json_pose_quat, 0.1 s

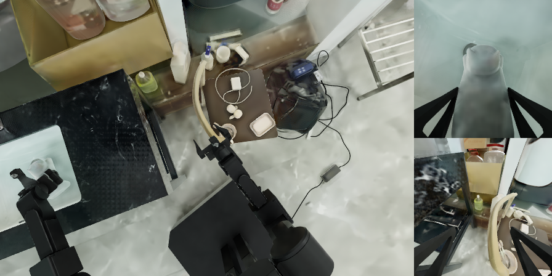R 447 -234 -76, 93 -2 -37, -1 -100 1, 99. L 689 356 -61, 48 1 -88, 3 -100 0, 87. Camera 339 -147 930, 9 -8 -99, -62 -78 0
{"right": {"position": [0.447, -0.234, -0.076], "rotation": [0.008, 0.827, -0.003, 0.562], "gripper": 0.099}, "left": {"position": [0.689, 0.356, -0.061], "rotation": [0.003, -0.969, -0.017, -0.247], "gripper": 0.087}}

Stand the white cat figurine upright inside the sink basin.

{"left": {"position": [0.691, 0.352, -0.079], "rotation": [0.001, -0.969, -0.018, -0.246], "gripper": 0.060}}
